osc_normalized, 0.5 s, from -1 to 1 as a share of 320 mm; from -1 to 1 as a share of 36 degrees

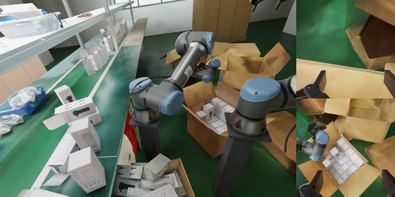R 376 -311 1176, 51 1 -86, 0 -100 -1, 88. L 757 -55 569, 53 36 -77, 72 -66 19, 87. Camera -566 5 1314, 76 29 -59, 26 -96 -13

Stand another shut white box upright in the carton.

[0.000, 0.000, 0.000, 0.000, 0.000, 0.000, -1.00, 0.006, 0.477, 0.622, -0.297, -0.112, 0.078, -1.00]
